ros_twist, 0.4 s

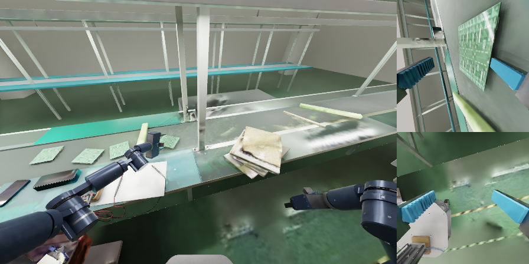R 386 -423 100, 31 1 -95, 2 -100 -1, 92. L 846 258 62, 83 -28 -48, -46 14 -88, 92. Base. Camera 149 1 675, 80 0 -61, 0 -100 0

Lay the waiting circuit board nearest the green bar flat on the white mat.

right_twist: {linear: {x: 0.000, y: 0.000, z: 0.000}, angular: {x: 0.00, y: 0.00, z: 0.00}}
right_gripper: {position: 0.092}
left_twist: {linear: {x: -0.050, y: 0.049, z: 0.088}, angular: {x: -0.01, y: 0.04, z: 0.09}}
left_gripper: {position: 0.091}
cmd_vel: {linear: {x: 0.000, y: 0.000}, angular: {z: -0.003}}
